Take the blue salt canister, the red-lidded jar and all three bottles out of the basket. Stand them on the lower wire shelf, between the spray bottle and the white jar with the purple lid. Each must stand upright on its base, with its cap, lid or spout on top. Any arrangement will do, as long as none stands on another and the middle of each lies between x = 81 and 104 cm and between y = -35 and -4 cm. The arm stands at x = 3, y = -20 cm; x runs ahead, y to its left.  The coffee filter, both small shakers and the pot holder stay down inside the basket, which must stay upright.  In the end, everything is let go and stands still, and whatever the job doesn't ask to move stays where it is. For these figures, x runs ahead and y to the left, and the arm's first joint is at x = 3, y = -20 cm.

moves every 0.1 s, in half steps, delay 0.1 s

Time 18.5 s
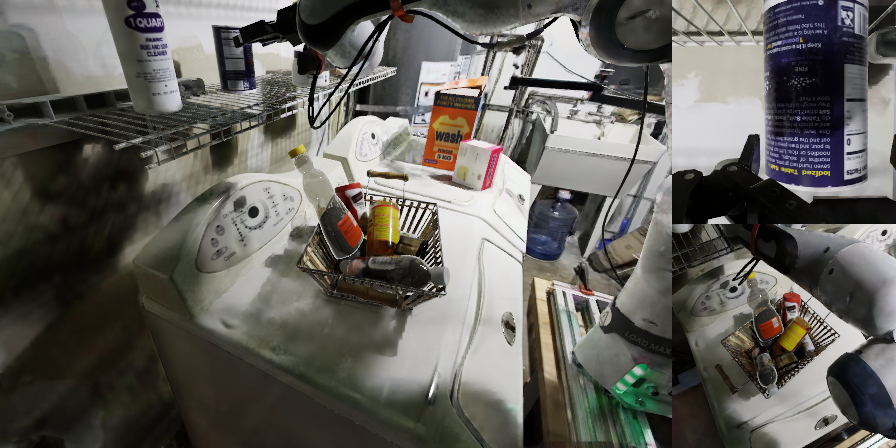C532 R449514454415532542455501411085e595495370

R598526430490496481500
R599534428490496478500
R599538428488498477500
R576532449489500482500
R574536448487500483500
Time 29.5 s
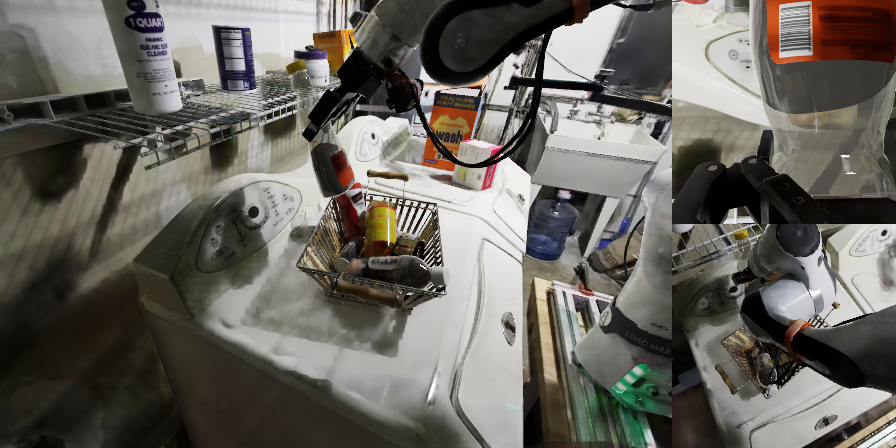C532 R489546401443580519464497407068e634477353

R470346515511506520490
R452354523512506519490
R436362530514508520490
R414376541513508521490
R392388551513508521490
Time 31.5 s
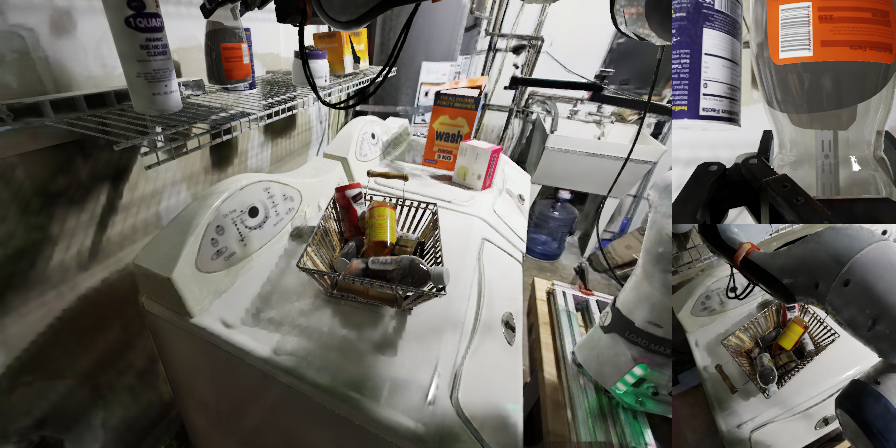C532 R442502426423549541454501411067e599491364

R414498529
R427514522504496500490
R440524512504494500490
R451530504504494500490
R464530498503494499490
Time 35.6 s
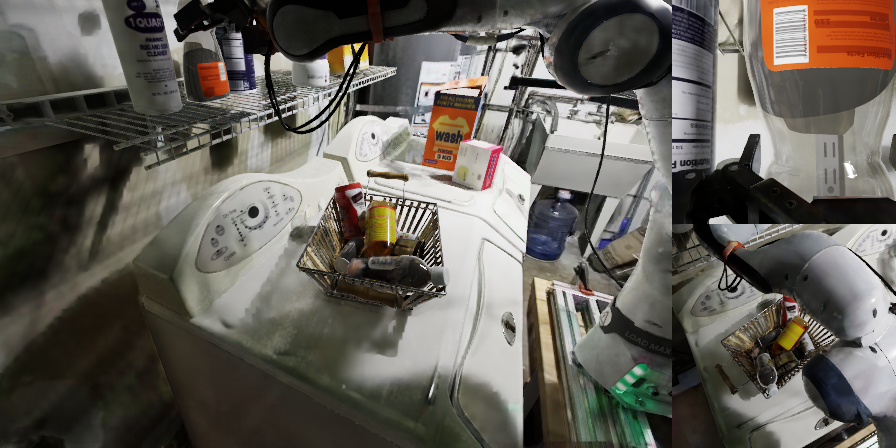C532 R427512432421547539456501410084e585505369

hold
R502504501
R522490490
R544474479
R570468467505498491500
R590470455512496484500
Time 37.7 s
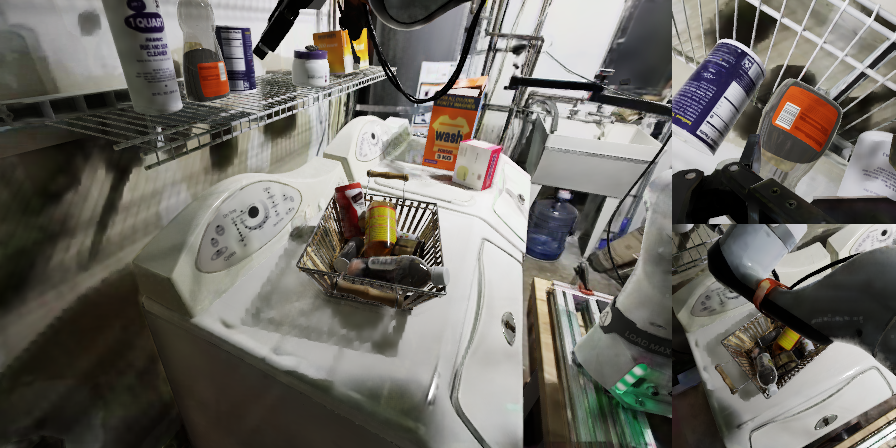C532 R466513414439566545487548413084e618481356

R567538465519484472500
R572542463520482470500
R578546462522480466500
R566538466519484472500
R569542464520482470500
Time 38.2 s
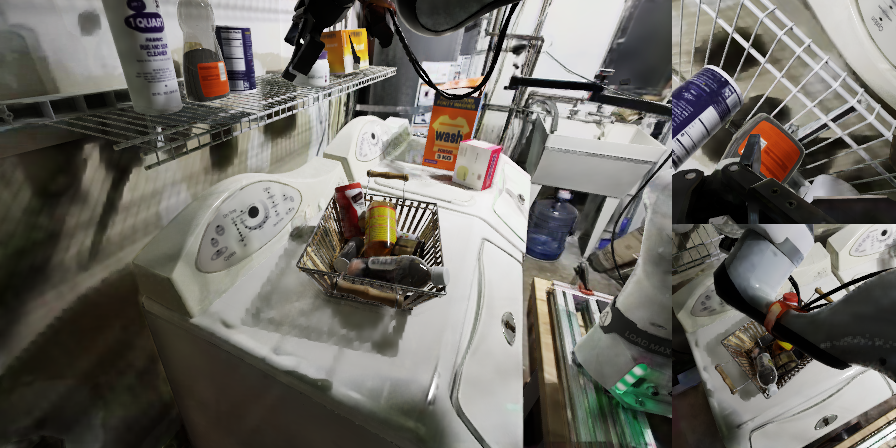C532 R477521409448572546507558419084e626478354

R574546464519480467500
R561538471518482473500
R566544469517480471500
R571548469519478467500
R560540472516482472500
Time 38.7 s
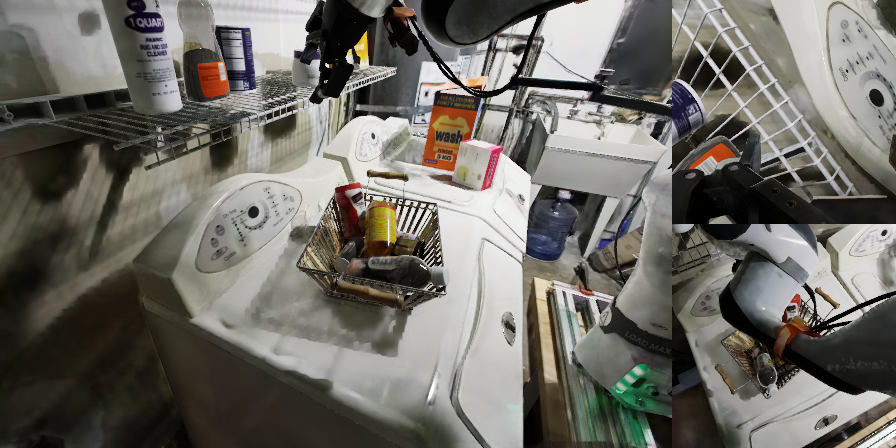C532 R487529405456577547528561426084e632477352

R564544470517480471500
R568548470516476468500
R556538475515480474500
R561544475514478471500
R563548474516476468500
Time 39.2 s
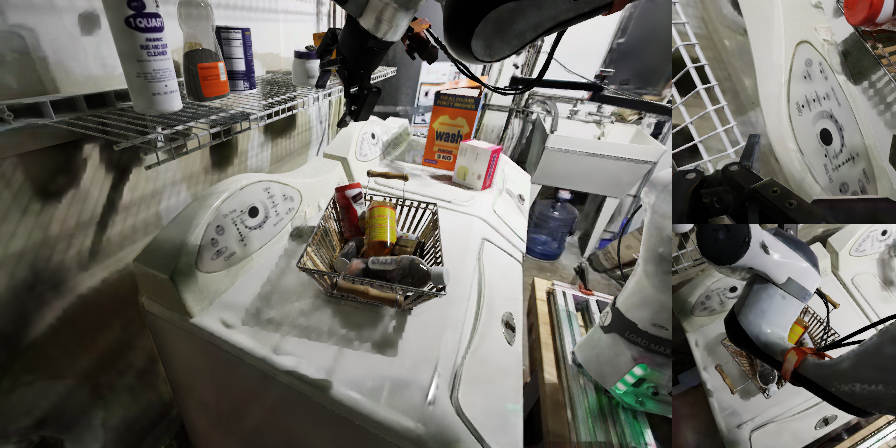C532 R497538400465581547548558435084e637477351

R554540478513480473500
R557546477513478473500
R561550478514476469500
R552540482512480475500
R553546480512478472500
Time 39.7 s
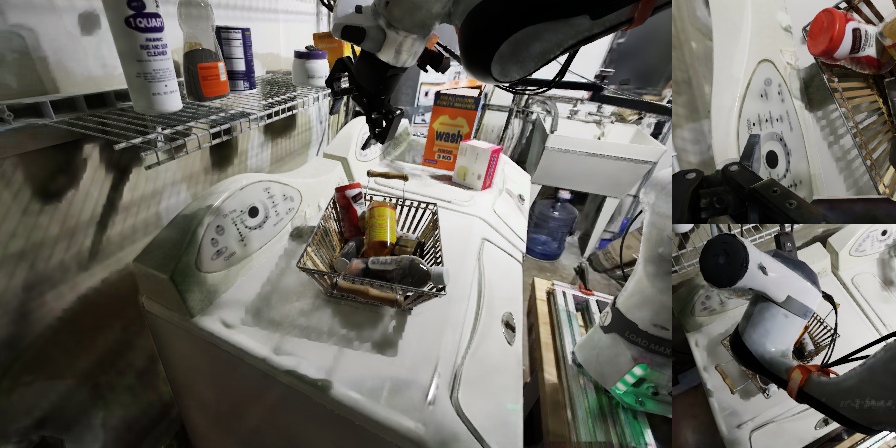C532 R507548397475585546567550445084e640476350

R556552479511474469500
R547542483511478474500
R548548484509476473500
R553554484511474469500
R544544488510478475500
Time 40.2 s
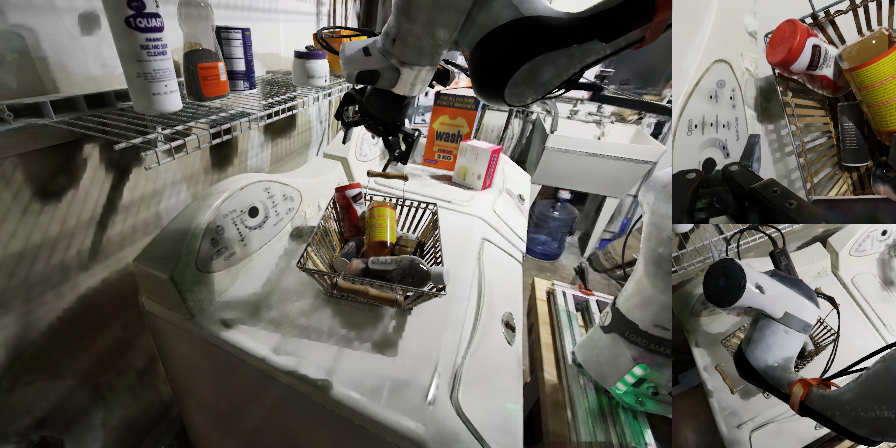C532 R515558394484587546583537458084e641476350

R545552489508476474500
R546558492508472470500
R538546494507478476500
R532548497505478475500
R525548501505478475500
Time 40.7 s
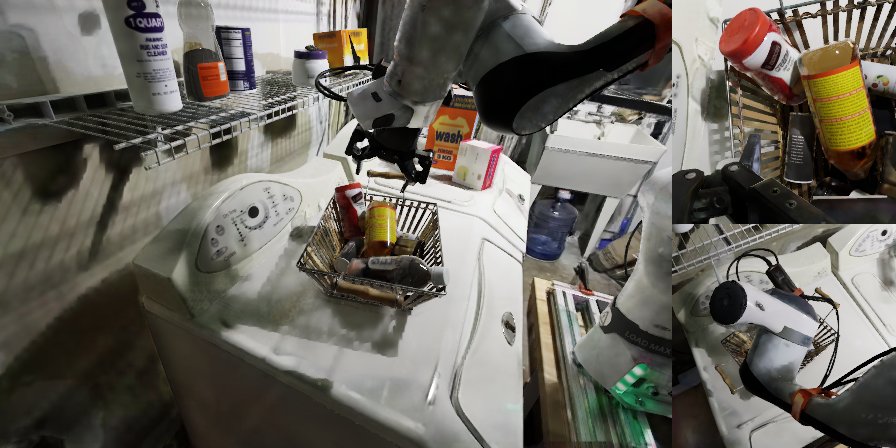C532 R523569392493589545593522471084e641476350

R521550503504478477500
R514542504504484481500
R509536505505486484500
R506530506504488486500
R505526507504490489500
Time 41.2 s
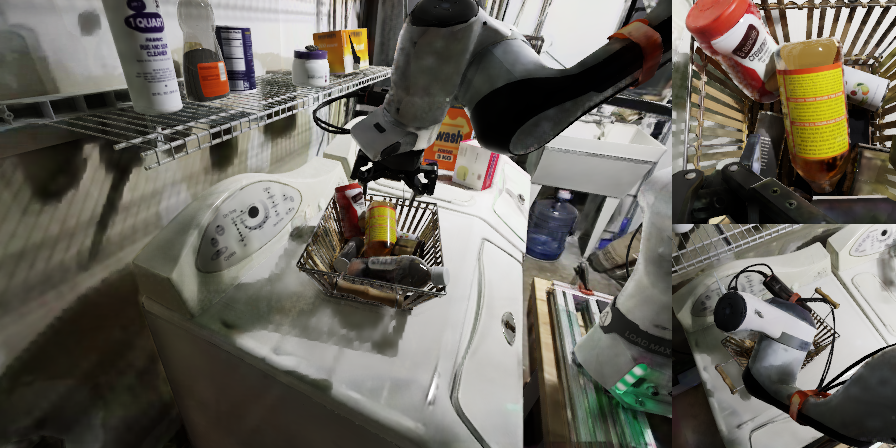C532 R527577391500589545598509482084e639476350

R503522506503490490500
R503520506503492490500
R501518505504492493500
R501518505504492493500
R501518505504492493500
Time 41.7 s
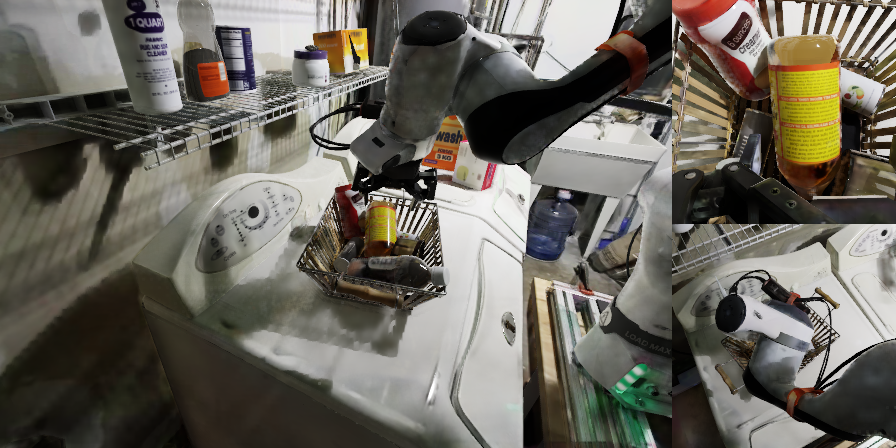C532 R529582392504590544599502487084e636477350

R499512506505494496500
R497508505504496498500
R495502504
R495500504
R495500504
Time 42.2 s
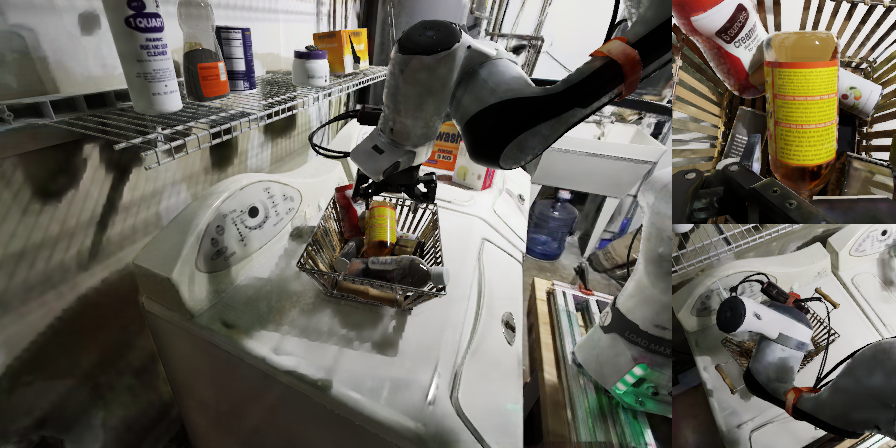C532 R530584392505590544599499489084e635477351

R495500504
R495500504
R495500504
R496500502
hold
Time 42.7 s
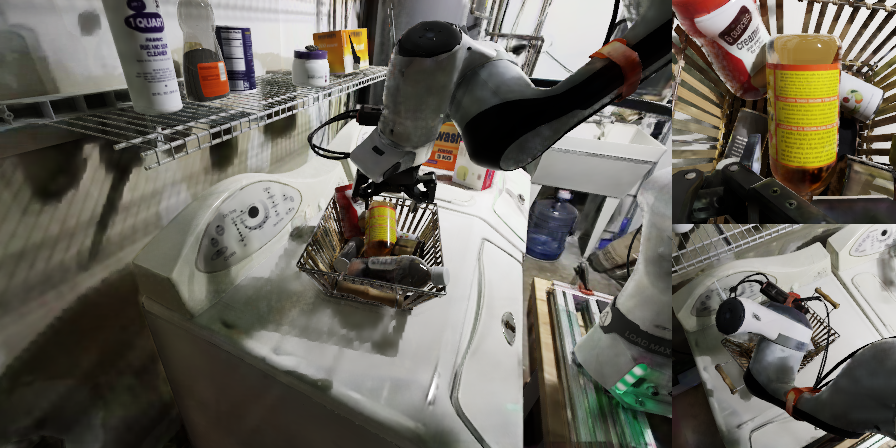C532 R529584393505589546600499491084e635477351

hold
hold
hold
hold
hold
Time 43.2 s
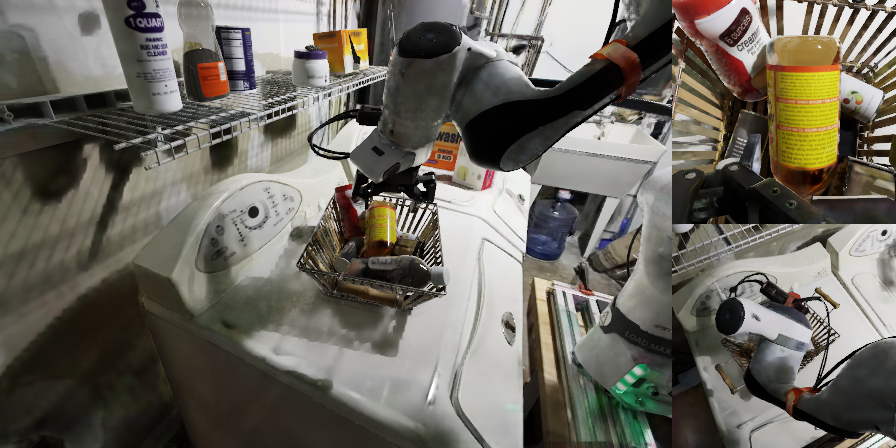C532 R529583393505589546600499490084e635477351

hold
R495526516497498501500
R492552530495496501500
R495552529495496501500
R501566535494496499500
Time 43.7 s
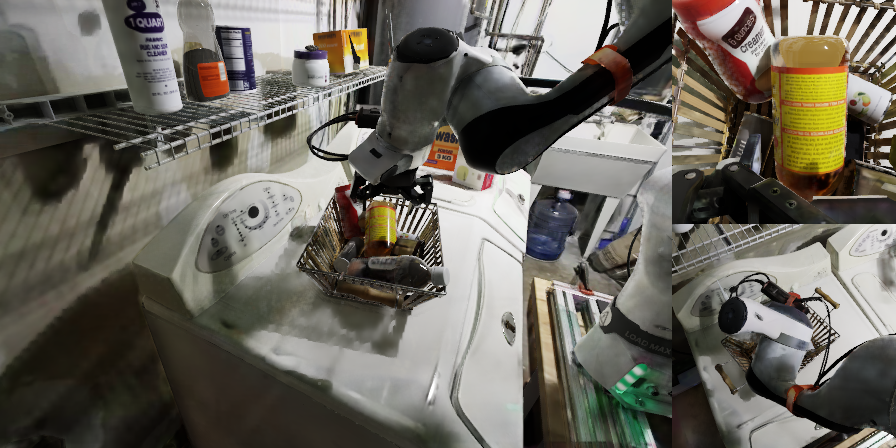C532 R528586394504589545600500490084e633477351

R502570536494494499500
R504568537496494500500
R505566535497494498500
R506556529
R505544524
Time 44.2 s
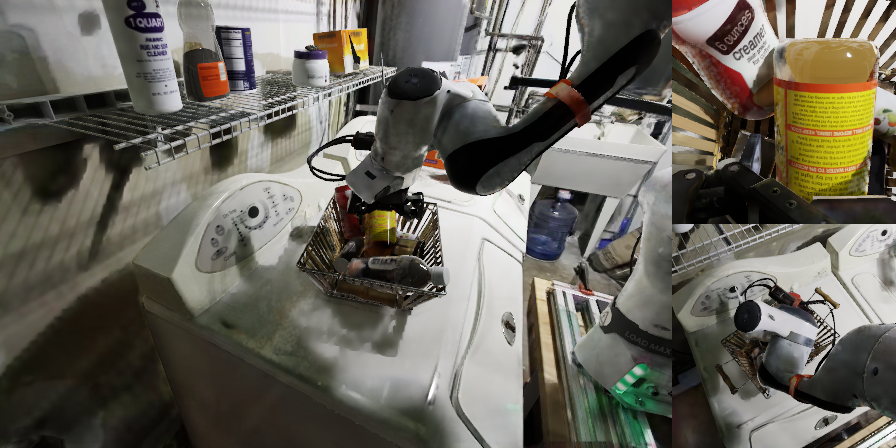C532 R528598400504590543600500491084e626478354

R505528515
R504514509
R504504505
R504500505
R504500505499498502460
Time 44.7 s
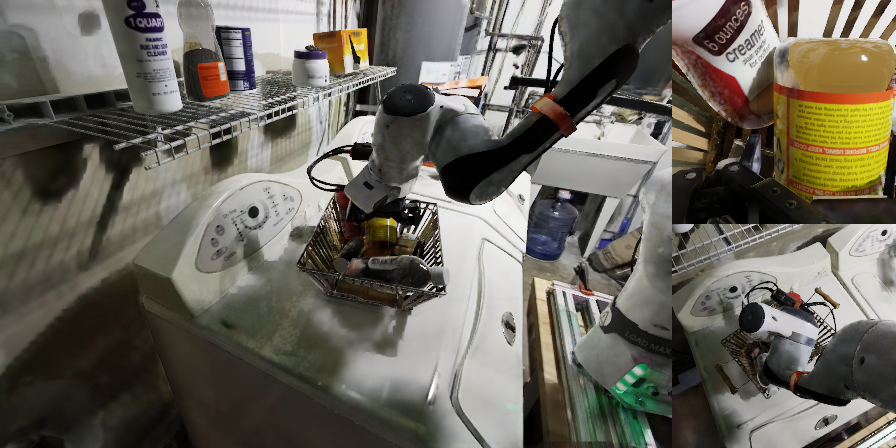C532 R528603402504590543600499492084e622479355

R504500505499498502460
R505500503499500502460
R503498502499498502460
R500498500499498502460
R502498501499498502460
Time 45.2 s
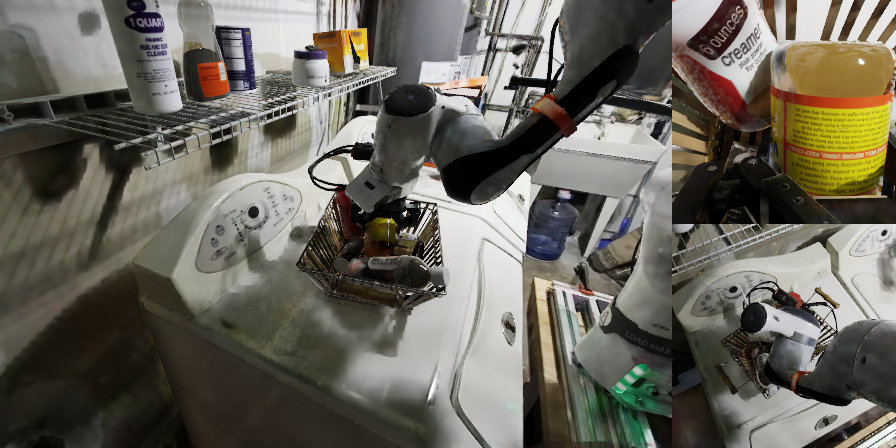C532 R528603403504590543600499492068e623479355

R502498501500498500460
hold
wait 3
R502482508
R503466515
R503440527
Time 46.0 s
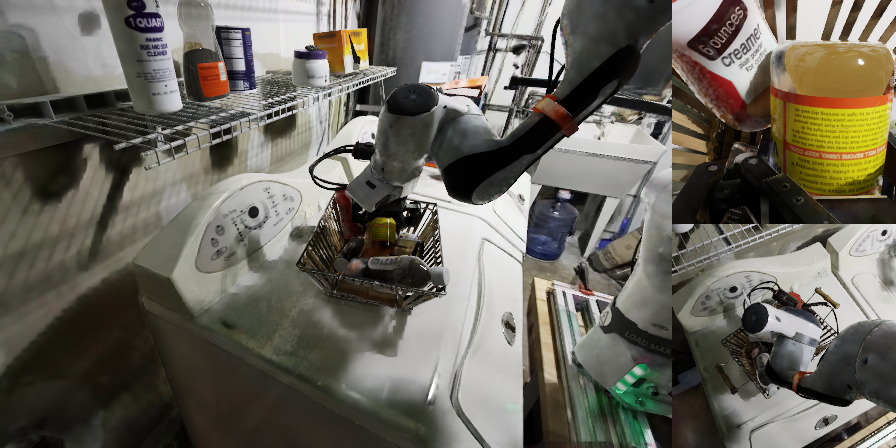C532 R529603403503590543600500493068e624479355

R503416534
R503398539
R502388536
R502414520
R501442505497506498490
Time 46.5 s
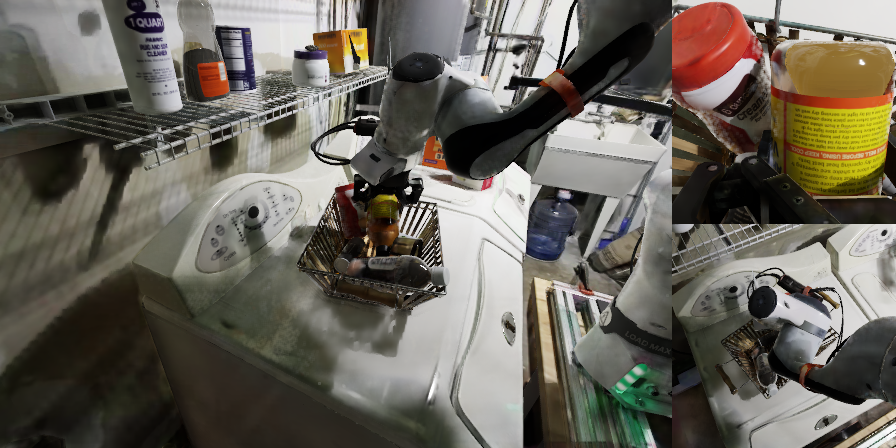C532 R529591410502590544600501495068e629478354

R502470497497506498490
R501484491495506497490
R501486491495504497490
R500486493497504498490
R497486494
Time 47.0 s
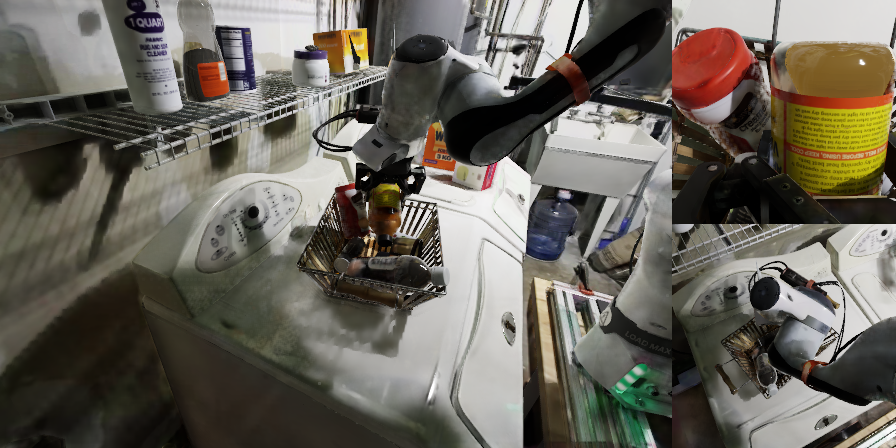C532 R530588411502590543600500494068e632477354

R495488493
R497492494
R499496497
hold
hold
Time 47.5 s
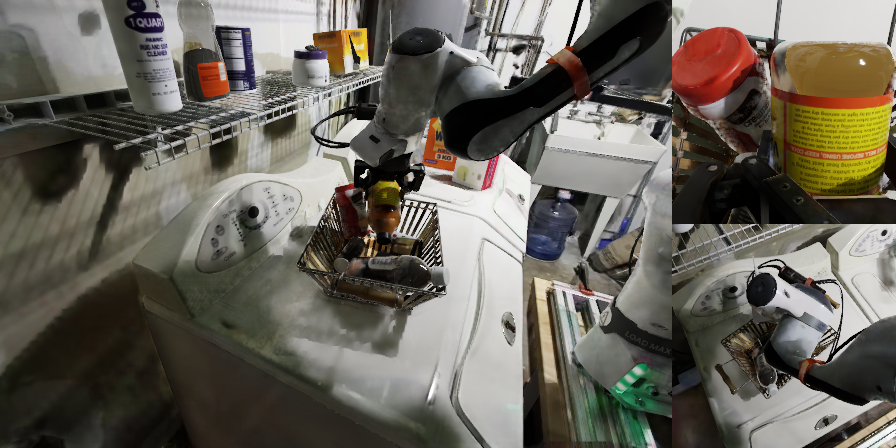C532 R529586410503590543600500493068e632477354

hold
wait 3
R497484498504508509490
R494468499508518518490
R491448499511528529490
R488434500515534539490
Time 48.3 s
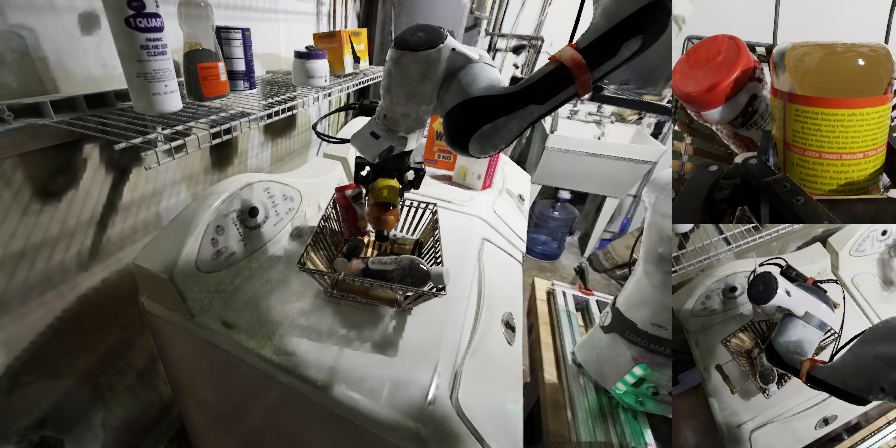C532 R529584411502590543599504489068e633477354

R487428499517538542490
R486428496518538545490
R481434496517538547490
R480436498516538548490
R476438502515536550490
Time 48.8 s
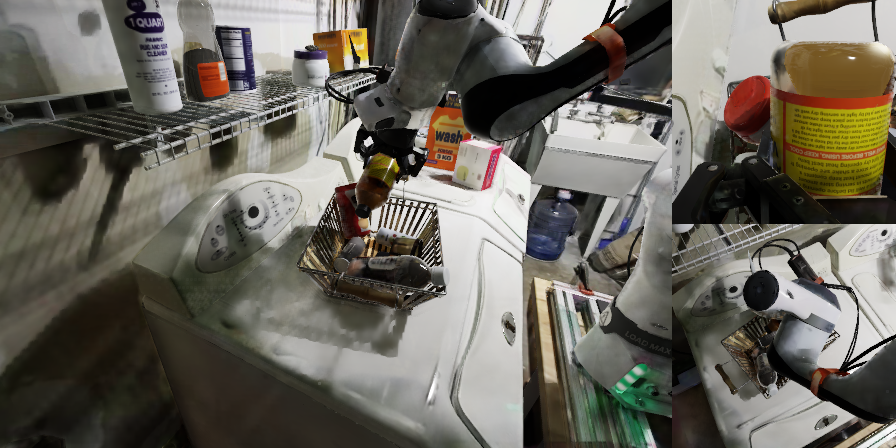C532 R526570410492586551591528468068e641476351

R472440505514536552490
R467440504511534553490
R465442505510534554490
R460442505508532553490
R458442506507532555490
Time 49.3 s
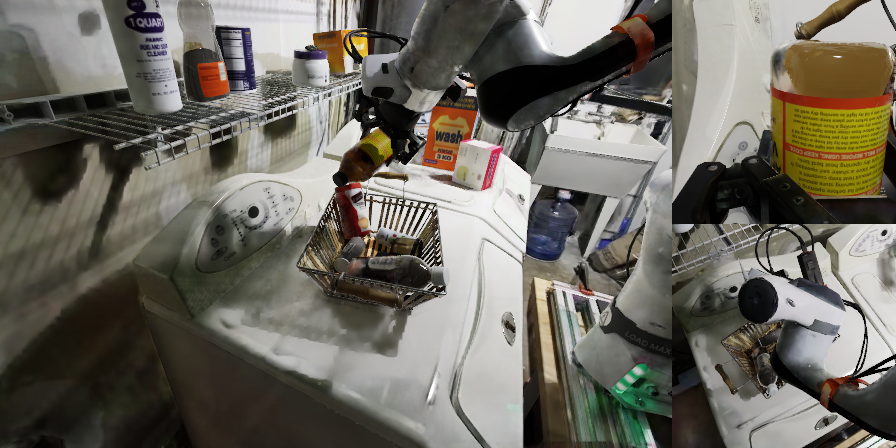C532 R521558411480578559570554453068e646476349

R453442505507530555490
R448440507506530557490
R445440507504528558490
R441440510504526558490
R438442511501524558490
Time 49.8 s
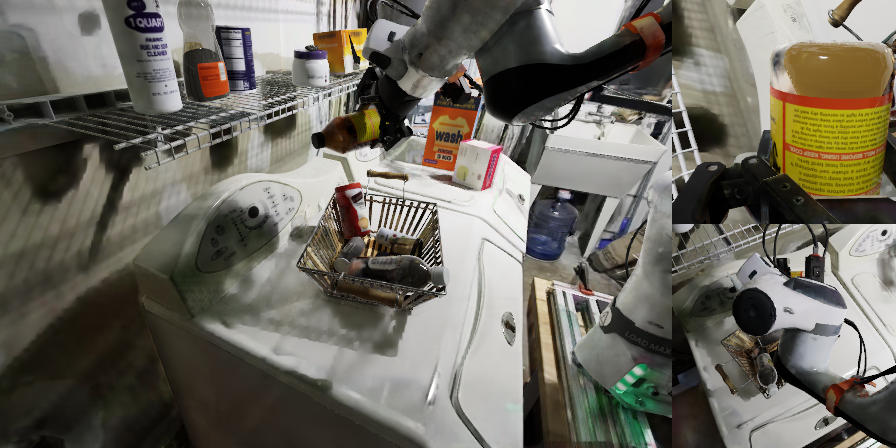C532 R515548411469568566539572443068e647476347

R437442510501524558490
R434446510498522559490
R431448511497520558490
R426454513497518558490
R423458513495516557490
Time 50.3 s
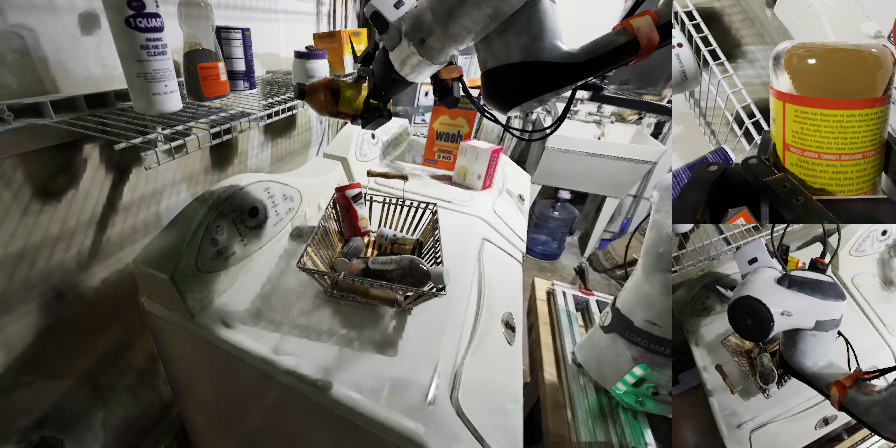C532 R507536412459556572504580440068e647476346

R419462516494516559490
R418464515491514559490
R414464517489512558490
R414466517489510558490
R411468518488508557490
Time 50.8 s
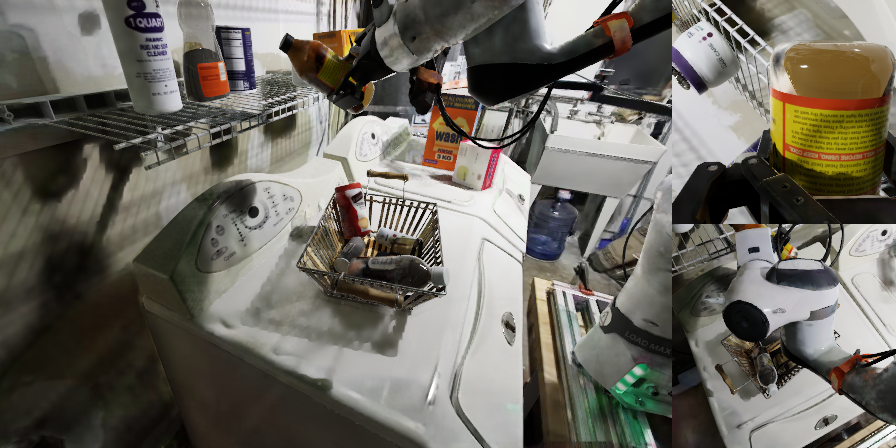C532 R498526415451543576469573439068e642476347

R410472520487506559490
R409476521487502559490
R408480523485502558490
R409484526483500557490
R408486528482498559490
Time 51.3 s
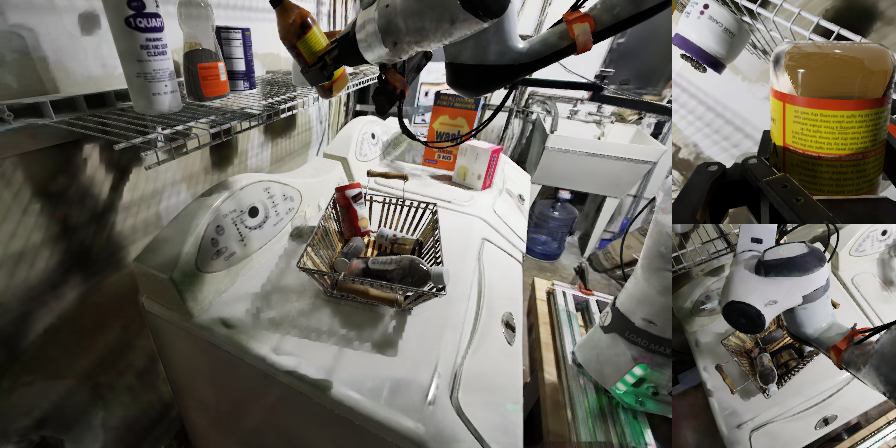C532 R488518419443528577442553438068e635477349

R408488528480496558490
R407494529480494558490
R408498532480492555490
R408502535480490555490
R402508545481490545490
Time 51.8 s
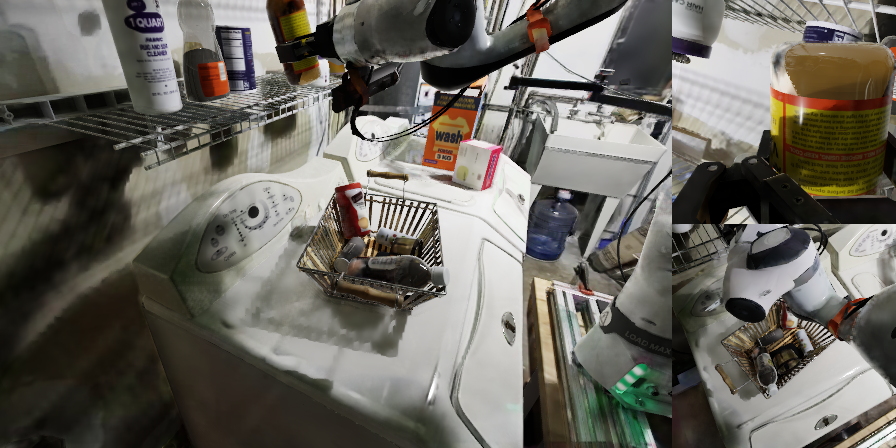C532 R477512425437513577427523436068e626478354

R397512554483490537490
R397516558487490527490
R407538553490490517490
R419554544492490509490
R435562532493490505490
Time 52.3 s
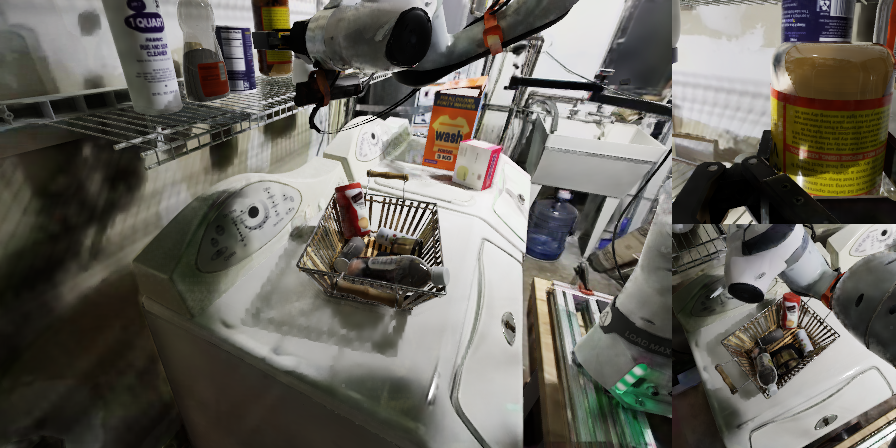C532 R465511434435504576424504435068e616482360

R451564518494490503490
R463560509495492501490
R472554505496492500490
R477548503497492501490
R480544502496492502490
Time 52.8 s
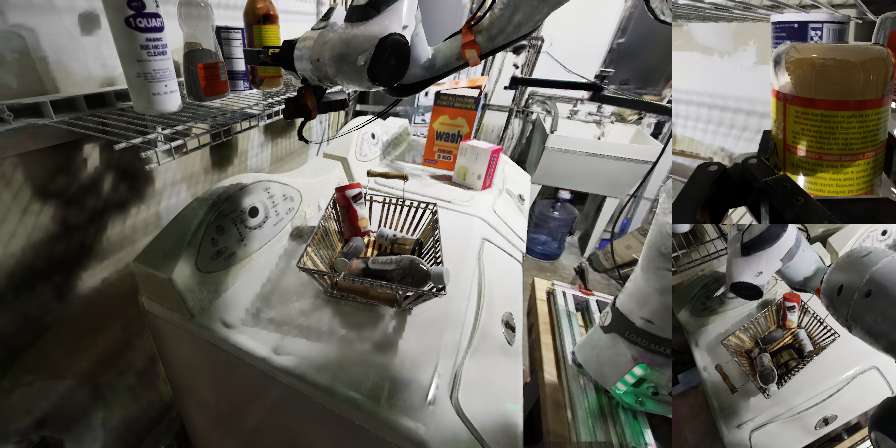C532 R460518437434505575425503434068e610485363

R481544501496494502490
R483546502497494501490
R486548501
R486542501
R487538502
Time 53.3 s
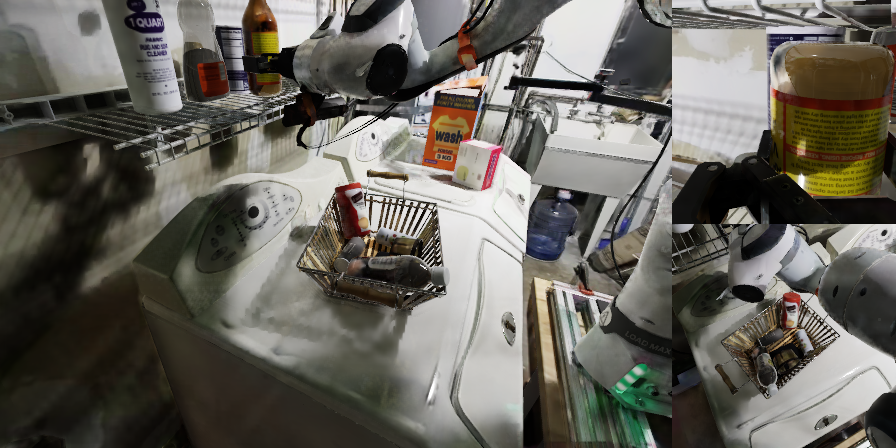C532 R459521437433504574426503433068e609485363

R488532500
R490530501
R491530499
R491530499
R491528499
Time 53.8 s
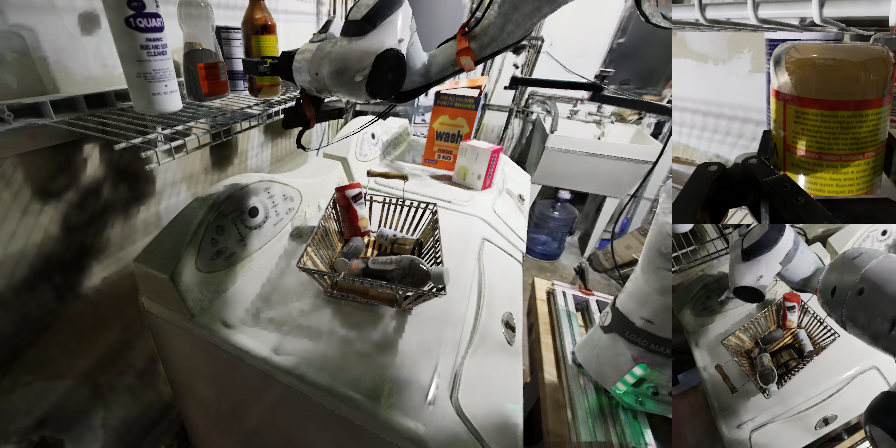C532 R459522437432504574426503432068e608486364

R493520500
R496514500
R496514500
R497514498
R497514498
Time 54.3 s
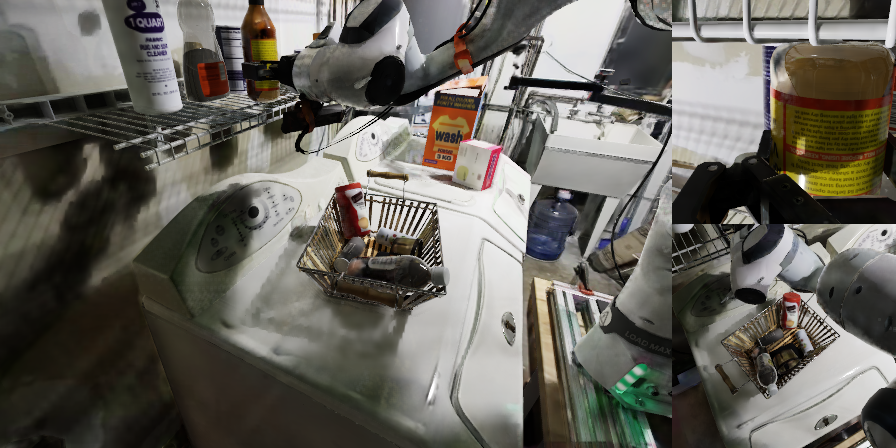C532 R458524437432504573427502432068e607486364

R497514498
R497514498
R497512498
R497512498
R497512498
R497512498
R498508499
R500502500500500500490
R500502500500500500518
R500502500500500500518
R500502500500500500518
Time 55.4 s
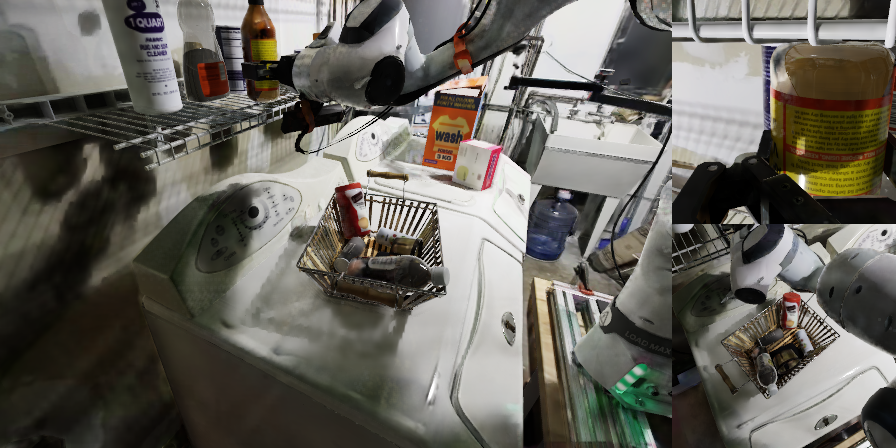C532 R458524437432504573427502432070e607486364

R502494501502500501511
R506480501
R506470501
R507472500
R509480501
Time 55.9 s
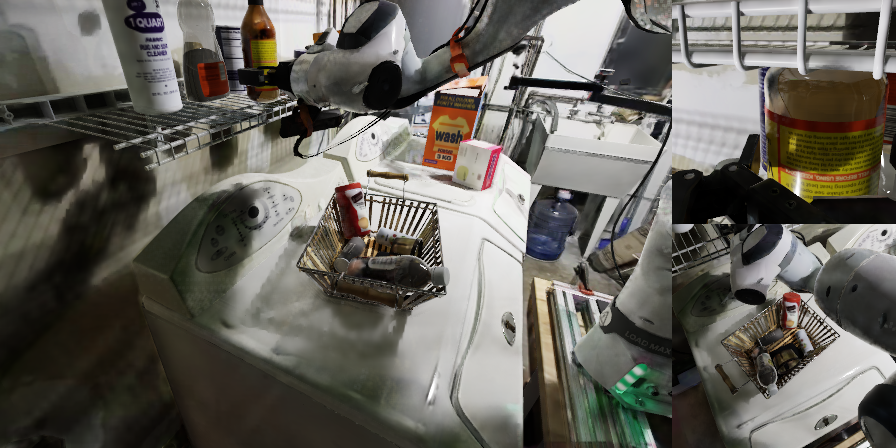C532 R457526437431505573427501431085e606487365

R510488499
R509496501
R507502500
R507506500
R526502478
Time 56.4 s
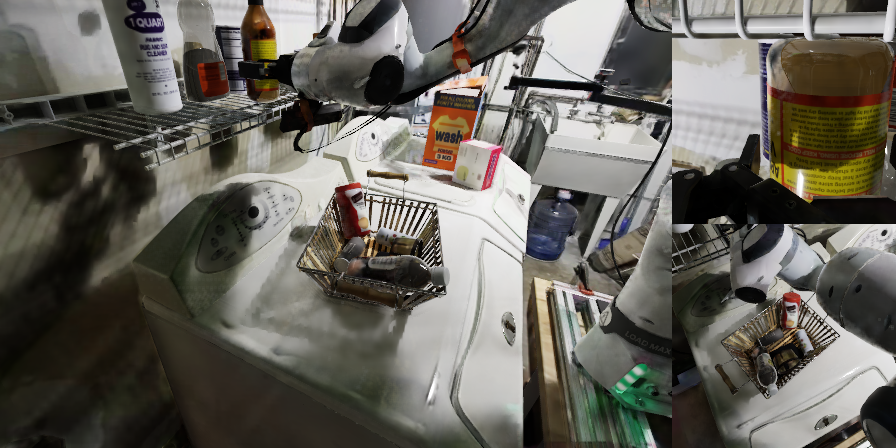C532 R457523437431503573427501431085e608486364

R546496457
R565492440494502494500
R577490427488504493500
R577494431484506491500
R583510437479508484500
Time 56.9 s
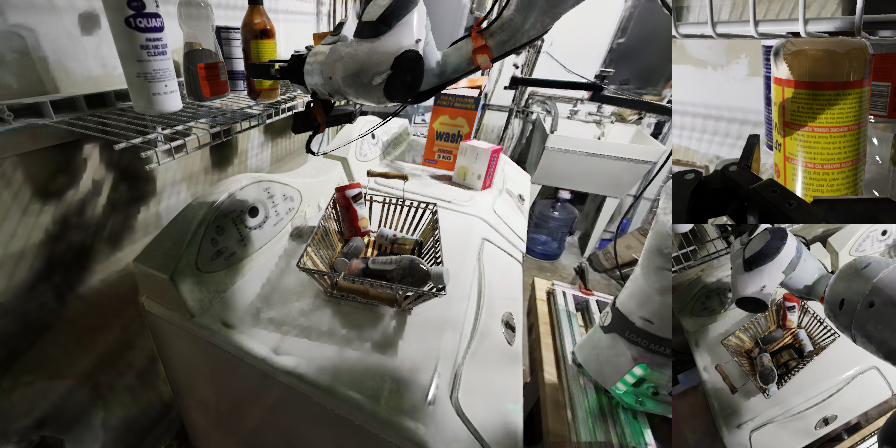C532 R464523430431507572427500431085e614483360

R588526444474508478500
R583534453472506477500
R582542457470506476500
R583550465468506475500
R580554473470504476500
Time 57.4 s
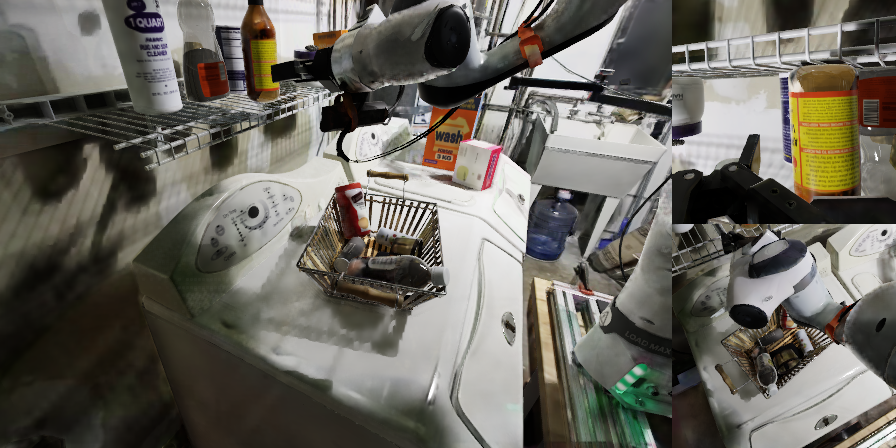C532 R478527421437525573424497435085e626478354

R579560479470504476500
R579564483468506475500
R573562485470506476500
R571564485468504475500
R568566486467504477500
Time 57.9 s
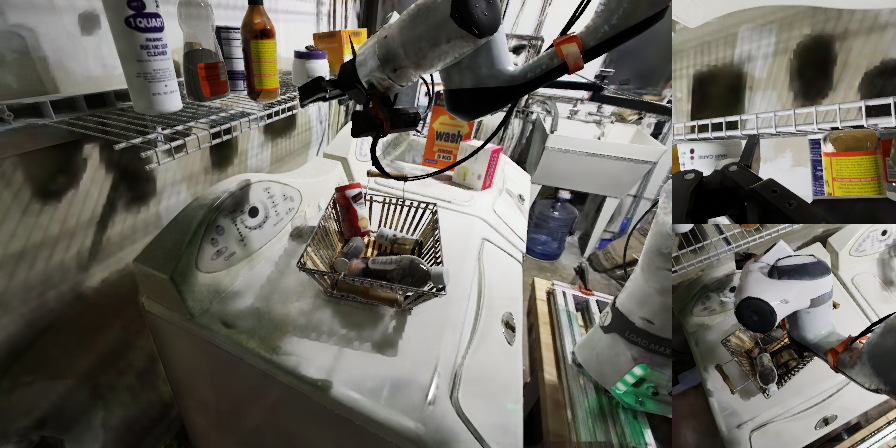C532 R492539417446548569420496440085e634477350

R563564488469504478500
R561568487469504478500
R558572487469504478500
R554570490469504478500
R552574493470506476500
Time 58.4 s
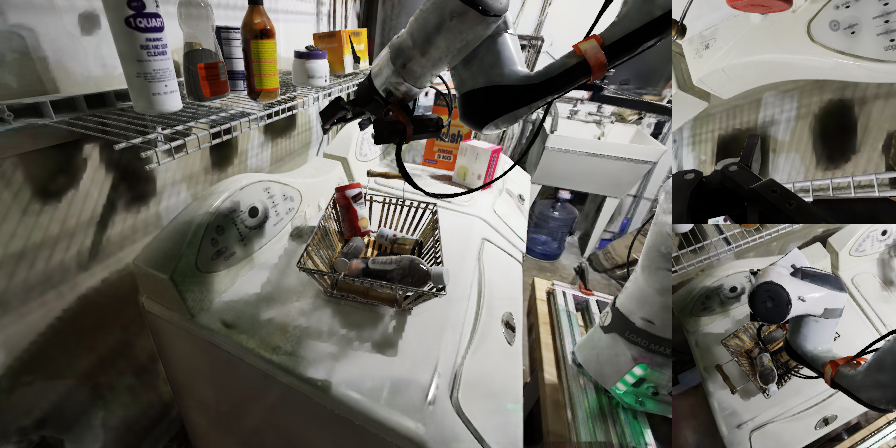C532 R503552416456567560417496445085e638476349

R549574496470508476500
R541568496472506477500
R528554495478504483500
R515548497481502485500
R507544500483502486500
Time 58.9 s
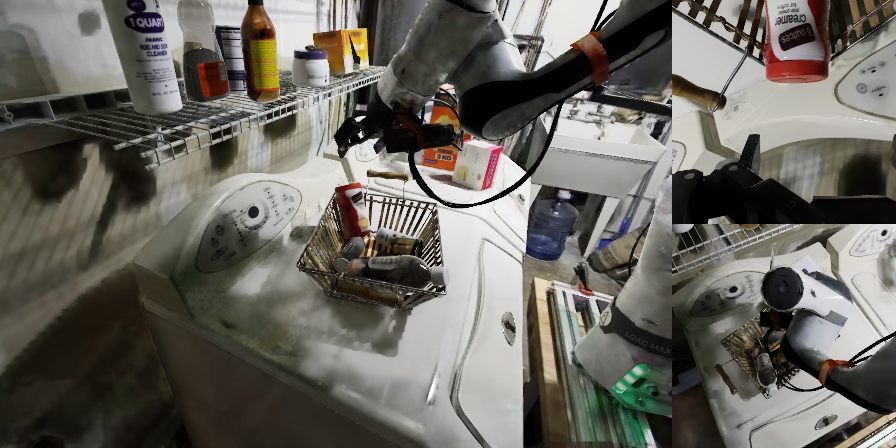C532 R512564416467580551414497449085e639476350

R503542499483502486500
R500538500485502487500
R495532501488502489500
R492526502490500490500
R492522502490500490500
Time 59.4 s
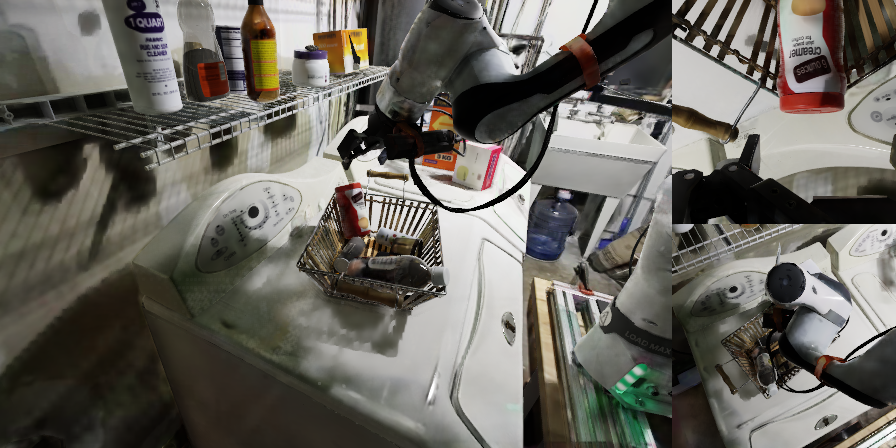C532 R515571416473584546412498452085e637477351

R489520503490500490500
R489518503489500491500
R487514502491500492500
R486508501492500493500
R486504501494498494500
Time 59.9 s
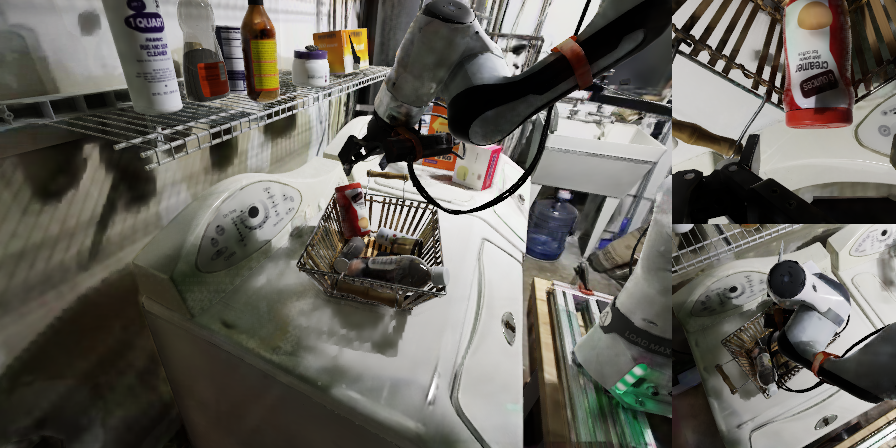C532 R516574417476587543412499453085e635477352

R484502500494498494500
R484500500494498494500
R484500500496498495500
R486500501
R489502503
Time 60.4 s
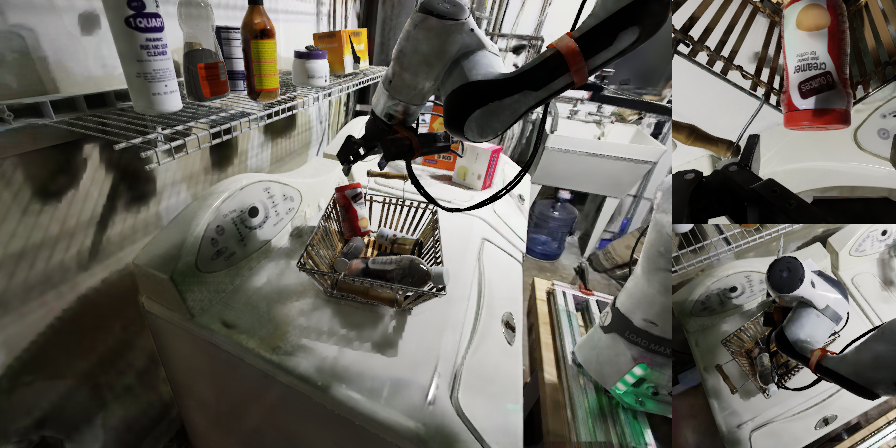C532 R515574417477588542412500452085e634477353

R495504501
hold
hold
hold
R503498499
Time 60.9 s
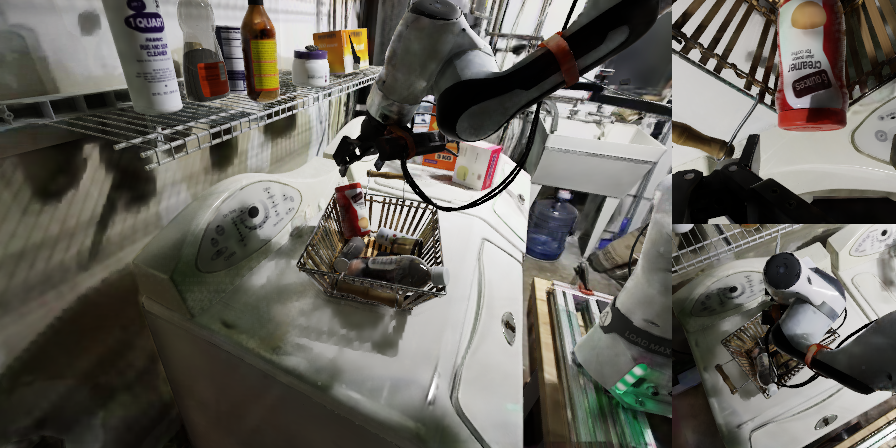C532 R514575417478588541412500452085e632477354

R503498499
R503498499
R503498499
R503498499
R503498499
R503498499
R496522511500502500500
R490546522
R482568531
R475582539499504502500
R470578540
R470570540
R470554536
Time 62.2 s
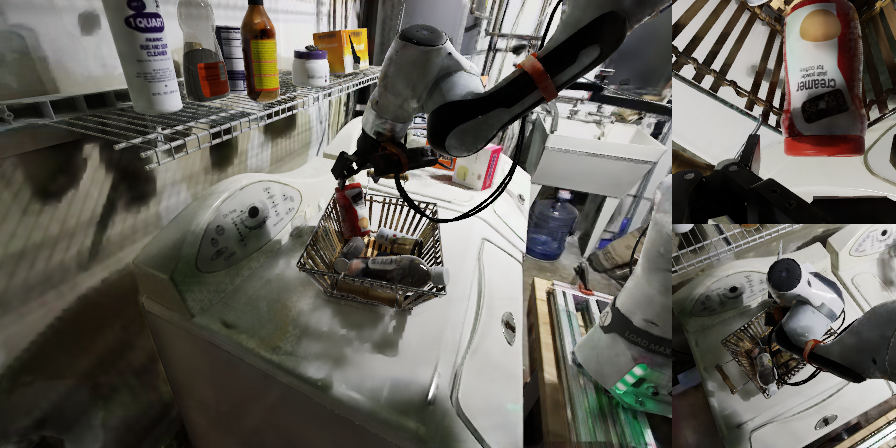C532 R513585421480590540412501453085e626479357

R471544530
R475528523504502505500
R479518516504502505500
R483510513503502506500
R485506510501502505500
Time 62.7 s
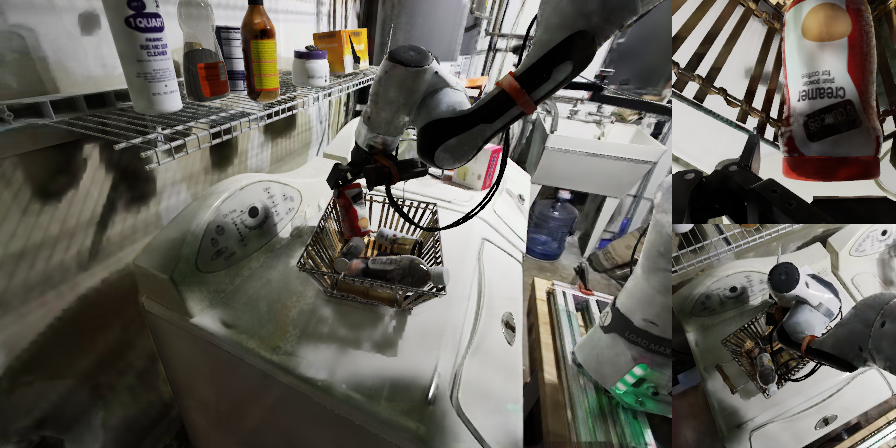C532 R511591424481590540412502453085e620480360

R485506510501500505460
R488506509501500505460
R489508507501500505460
R493508505501502503460
R497508505502502501460
